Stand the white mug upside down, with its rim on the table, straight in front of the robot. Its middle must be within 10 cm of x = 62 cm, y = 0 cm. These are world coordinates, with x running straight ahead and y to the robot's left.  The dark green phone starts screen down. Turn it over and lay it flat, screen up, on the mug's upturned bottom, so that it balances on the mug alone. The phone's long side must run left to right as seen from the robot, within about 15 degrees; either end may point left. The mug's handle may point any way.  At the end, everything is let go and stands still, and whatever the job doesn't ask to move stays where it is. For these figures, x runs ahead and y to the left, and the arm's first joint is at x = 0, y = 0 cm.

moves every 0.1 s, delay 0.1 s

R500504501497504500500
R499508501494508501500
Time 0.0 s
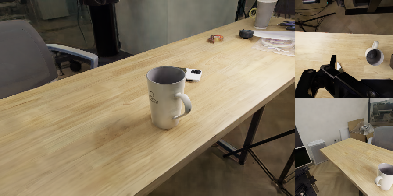C534 R534474346525596491425513435085e571382249

R498520504489514501500
R497529507485519501500
R496537512483521501500
R495543515483520500500
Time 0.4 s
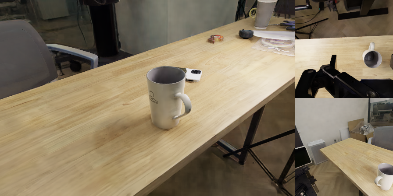C534 R534480346521596480418506443085e568383254

R495537515485517500500
R494538515486517500500
R493537514486517500500
R494531512487516500500
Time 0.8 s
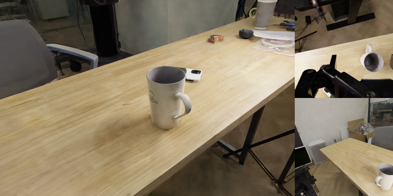C534 R533493349516592464410498456085e561386268

R494534513487516500500
R494536514486517500500
R494532513487516500500
R494535514486516500500
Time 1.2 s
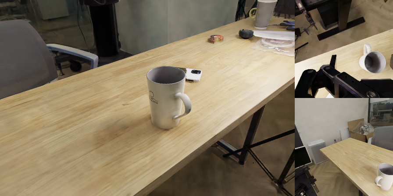C534 R532504352509588452405493470085e556392280

R494538515486517500500
R494533513487515500500
R494536514486516500500
R493537515486517501500
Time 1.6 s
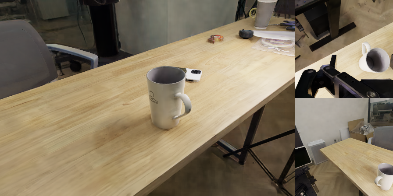C534 R531516354500581442402490485085e552400292

R493532514487515501500
R494535515486516501500
R493538516486517500500
R492533515487515500500
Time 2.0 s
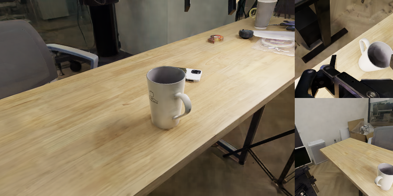C534 R530527357490574434401488501085e551411303

R492536516486515501500
R491538516485516501500
R491533515487515501500
R492537516486516501500
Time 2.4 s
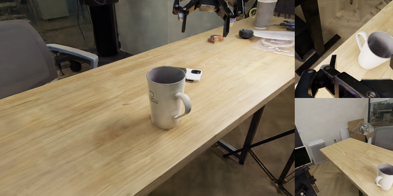C534 R529537359481567428402488514085e551422311

R491538516485517501500
R491533516486515501500
R492535516485517502500
R492535516484517502500
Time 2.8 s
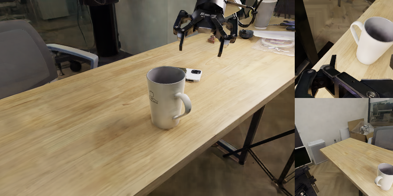C534 R528551363468557424406490532085e555439320

R493526514487514502500
R492523509488513502500
R489519505489512501500
R488515502489512501500
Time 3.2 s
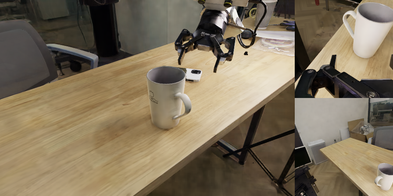C534 R527560365457548424411493545085e560453324

R488512501490511501500
R491508501492508501500
R493504500492507501500
R493502500493507501500
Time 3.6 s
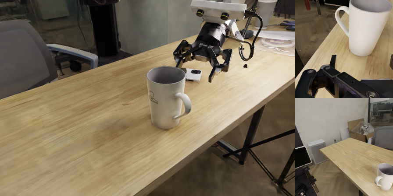C534 R524566364450543425415496553085e562460325

R493501499493507501500
R493501498493507501500
R493502498493507501500
R493502498493507501500
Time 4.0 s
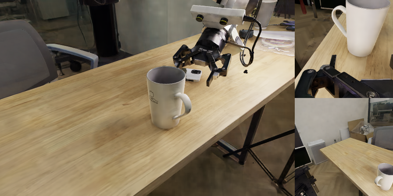C534 R523568363447540425418498557085e563462325

R495500499495505501500
R496498500496504501500
R497496502497503501500
R497495502497503501500
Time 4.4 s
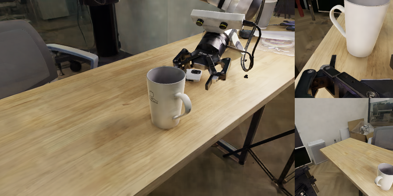C534 R522569362445538426419499559085e563464325

R497495502497503501500
R497495502497503501500
R498495502497502500500
R499496501
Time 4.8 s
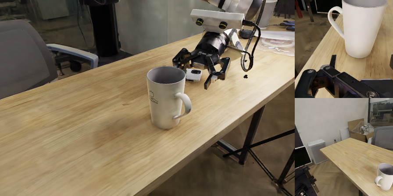C534 R522569362444537426420499560085e564464325

R499498501
hold
hold
hold
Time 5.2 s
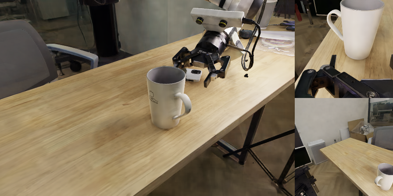C534 R522568363443535426421500561085e564464325

hold
hold
hold
hold
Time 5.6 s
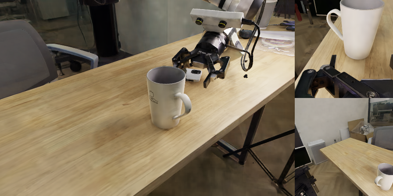C534 R521568363443535426421500561085e564465325

R492504491500498500500
R482509483500496500500
R474514473500494500500
R470518468501493499500
R477516474502494499500
R483515475503496499500
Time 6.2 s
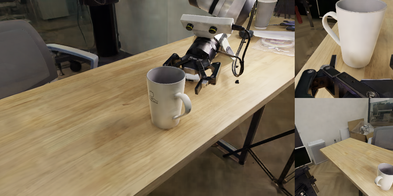C534 R514570357446533423419501558085e561465325

R489513477503498500500
R492512478503499500500
R495508482503499501500
R496505484504499501500
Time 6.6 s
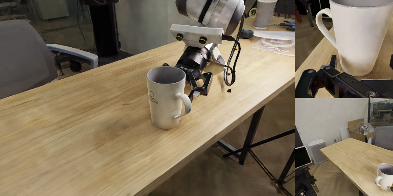C534 R509575351448533421417502556085e557465324

R496503486504499500500
R495502486504500500500
R496500488504500500500
R496500488504500501500
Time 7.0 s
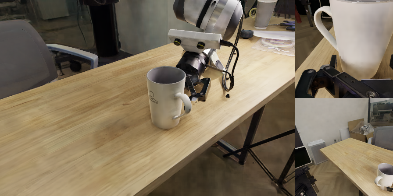C534 R508576348448533421417502556085e556465324

R497501488504499501500
R497501488504499501500
R497502488504499500500
R498501490504499500500
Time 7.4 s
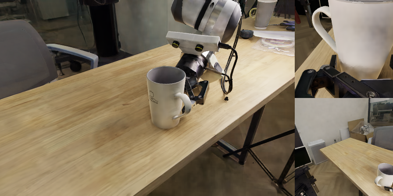C534 R506577346448533421417502556085e555464324

R500500492504500500500
R501498494504500501500
R502498495504500501500
R502498496504499501500
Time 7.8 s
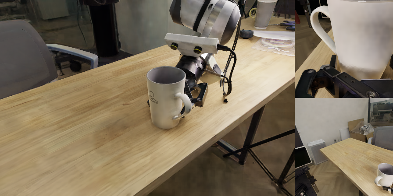C534 R505578345448533421417503556085e554463324

R502498496504499501500
R502498495503499500500
R502499493
R502501491
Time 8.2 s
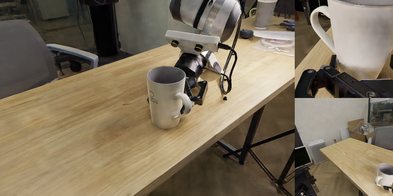C534 R505577346448535423417499556085e554461324

R502502492
R503503495
R503503499
R502502501
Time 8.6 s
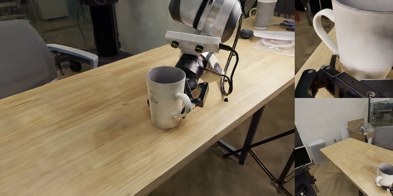C534 R505577343448535422417500556085e553459323

R501501502
R500501502
R500501502
R499501502
R499501502
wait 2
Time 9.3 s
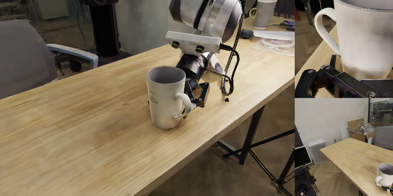C534 R506577344448536422417500555085e553459323

hold
hold
hold
hold
R501501499499500500460
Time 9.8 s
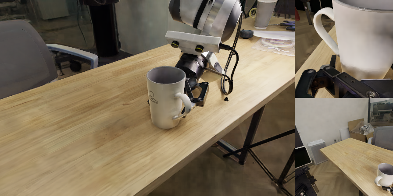C534 R506577344448536422417500555085e553459323

R501500499499500500460
R501499500500500500460
R500498500500500500460
R500498500500500500460
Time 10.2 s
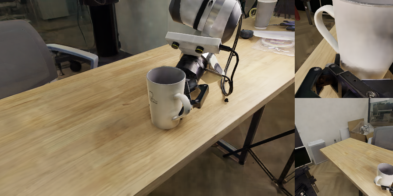C534 R506578344448536422417500555073e553460323

R500498500500500500460
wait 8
R500490500
R500481500
R495460499501501506490
R490440497503501512490
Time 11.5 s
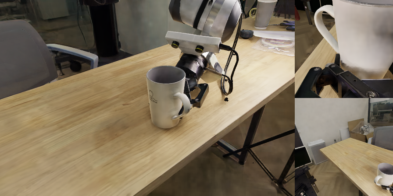C534 R506577344448536422417500555073e553459323

R474435492504501519490
R459436489505502523490
R450450486505503524490
R448464484505503524490
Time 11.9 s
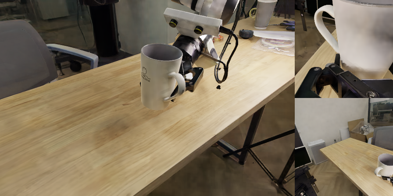C534 R499562345444532423417485554073e554449322

R457476486505503520490
R458483489505504519490
R457484491506505519490
R460484494505505518490
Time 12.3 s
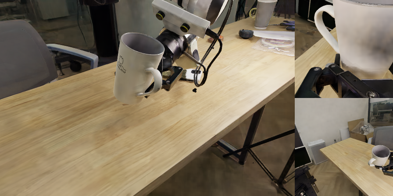C534 R487556341440525424421469552073e552446321

R457484494506506518490
R456484495506506519490
R459485496505506517490
R462487496505506516490
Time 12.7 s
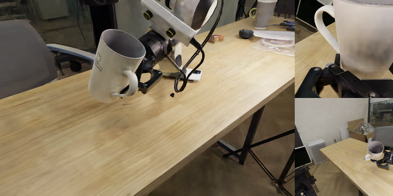C534 R474552339435518427429452551073e551446321

R466489498504506515490
R471491499504505514490
R475492500503505512490
R478493501502505510490
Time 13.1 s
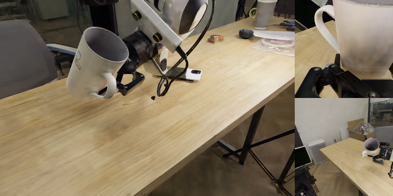C534 R465550337432513428436441550073e550447321

R481494503501505508490
R483494504501505508490
R484495504502505509490
R484495505502505509490
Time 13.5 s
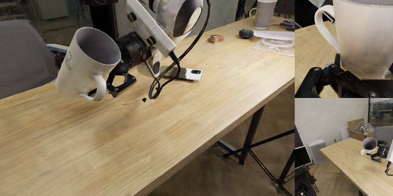C534 R461548335430510429441436549073e549448321

R484495505502506509490
R485495505502505509490
R487496506518503523490
R490497506534501538490
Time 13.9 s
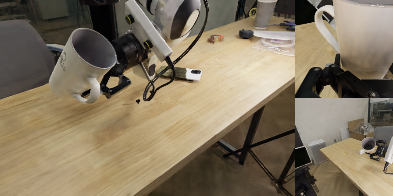C534 R458548335429508430446430547073e549448321

R492497507547500549490
R495498506553499554490
R497499505556498556490
R497498504558498557490
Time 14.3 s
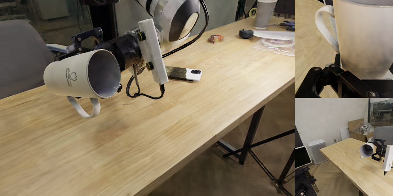C534 R457548336428506431477404515073e551450322

R497498504559497557490
R496498503558497556490
R496497503543499542490
R496497503543499542490
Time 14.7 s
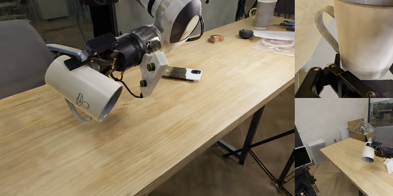C534 R457548336428506431536418455073e556452323

R496497503547498546490
R496497502549498548490
R496496502548498547490
R496497503533500534490
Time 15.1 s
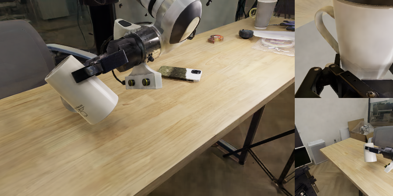C534 R457548336428507431564467430073e559453324

R496496503520501521490
R496496502510501511490
R495496502505501507490
R495496502503501505490
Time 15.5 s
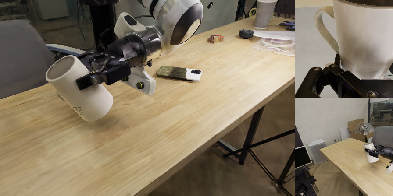C534 R457548336427506432568495427073e562455324

R495496502503502504490
R496497502502502503490
R499498502
hold
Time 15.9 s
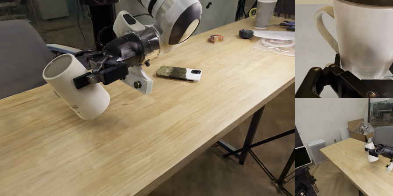C534 R456547337426506433567500426073e562455325

hold
R500500498
R500500498
hold
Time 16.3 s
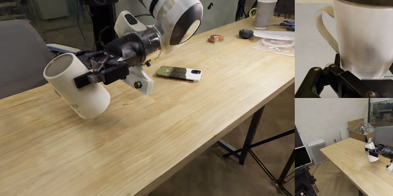C534 R456547337426505433567500426073e563455325

hold
R500507500
R500514500
R500520500
R500525501
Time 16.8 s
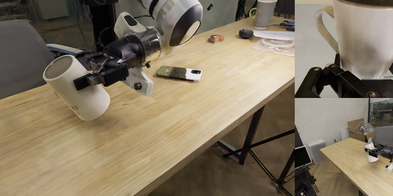C534 R456548336426505433567500426073e563456325

R500526502
R499525504
R499523504
R498521504
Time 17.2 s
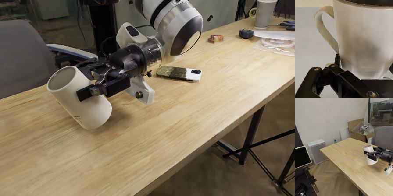C534 R456554336425504434566500425073e563461325

R499520505502498498490
R500519505503498496490
R502517506505498495490
R505514508505498494490
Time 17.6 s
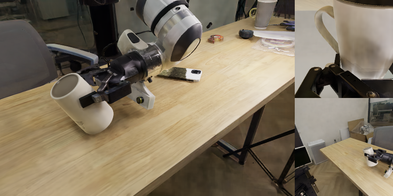C534 R456558336425505434566500425073e563464325

R508516510506498493490e497497500
R512517512507498492490e498496500
R515519515507499491490
R517520517506500490490
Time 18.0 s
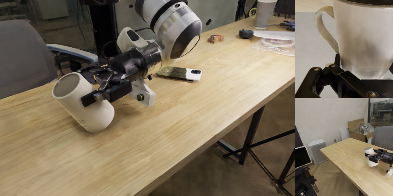C534 R457558338426508433567502426073e563463325

R518521518505500490490
R520523518505500490490
R520524517505500490490
R521524517505500490490
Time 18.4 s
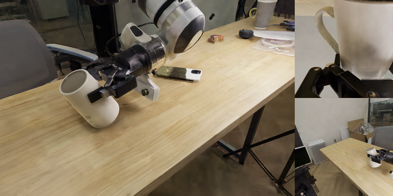C534 R459558341426512434567503426073e564462325

R521525516505500490490
R522526516505499490490
R521527515504499490490
R521527514504499490490
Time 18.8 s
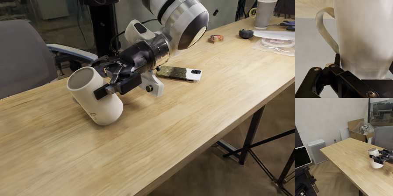C534 R462558344426515434567503425073e565461325

R518527512504499491490
R517526510504499491490
R516525509503499491490
R514521507502499493490
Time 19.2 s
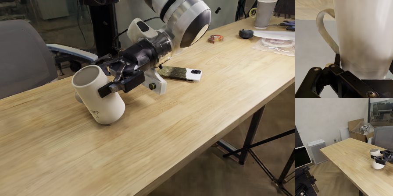C534 R464558346426516435566503425073e565460325

R512516505501499494490
R511516504501499494490
R511516504501499494490
R511516504501499494490
R511516504501499494490
R511516504501499494490
R511516503501499494490
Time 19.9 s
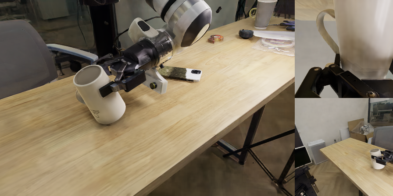C534 R464558346426517435566503425073e565460325

R510516503501499494490
R510516503501499495490
R510516503501499495490
R510521503501499495490
R510527503501499495490
R512530505501499495490
R513534506501499495490
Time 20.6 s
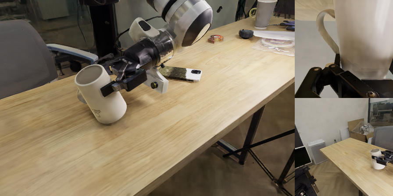C534 R465558347426517435567502425073e566460325

R515535508501499494490
R517536510502499494490
R519538512502499493490
R520538513503499493490
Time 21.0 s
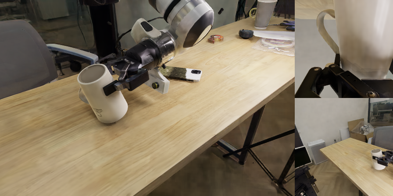C534 R466558347426515434567502426073e566462325

R520539513503499493490
R519538512503499493490
R517537510502499493490
R513534506502499494490
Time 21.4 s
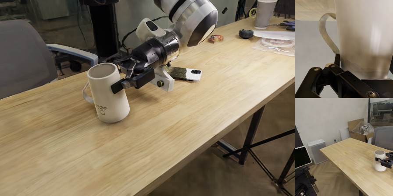C534 R470560351426516434567502426073e566464325

R510529502502499494490
R508524500502499494490
R505516497502499494490
R503509495502499494490
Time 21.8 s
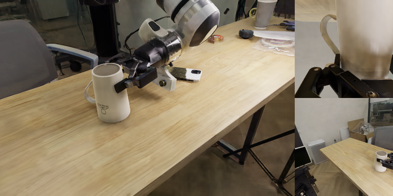C534 R471560353426516435567502425073e566465325

R503509495502499494490
R503509495502499494490
R503509495502499495490
R503509495501499495490
R504509496501499496490
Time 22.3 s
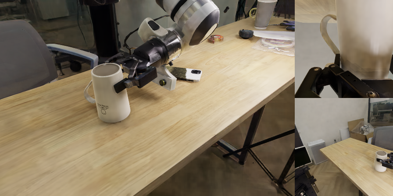C534 R471560352426518435566502425073e566463325

R504509496501499496490
R504509496501499497490
R504509497500499497490
R504509497500499497490
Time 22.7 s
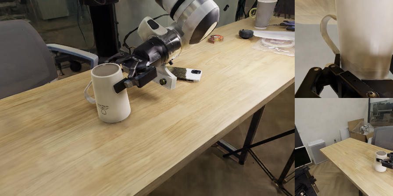C534 R471560352427519435567501425073e566462325

R504509497
R504509497
R502505498500499499514
R500500500500500500511
R505497505500500500511
